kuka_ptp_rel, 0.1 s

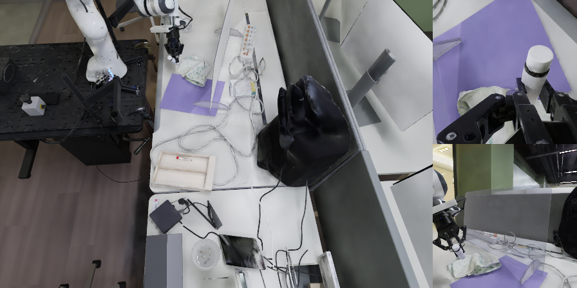R joints 30 6 -11 -153 -49 133 14, 353 5 124, 0 -62 -79, -74 53 -41, 23. Camera 507 -1047 1150, 3 45 -89, 100 -7 0

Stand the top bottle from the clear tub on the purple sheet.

PTP_REL {A1 -0.62, A2 0.52, A3 -0.51, A4 -0.37, A5 -1.67, A6 -0.06, A7 -1.84}
GRIP(0.1)
